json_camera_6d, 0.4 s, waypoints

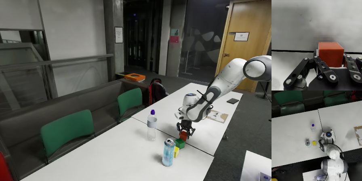R 364 346 1105, -1 93 35, 78 23 -58, 50. Camera 748, 1 -94 -35
{"arm": {"position": [0.364, 0.346, 1.105], "rotation": [0.622, -0.270, 0.735, 0.783, 0.230, -0.578], "gripper": 0.050}}

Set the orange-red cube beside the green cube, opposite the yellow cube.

{"arm": {"position": [0.366, 0.353, 1.106], "rotation": [0.624, -0.272, 0.733, 0.782, 0.231, -0.579], "gripper": 0.010}}
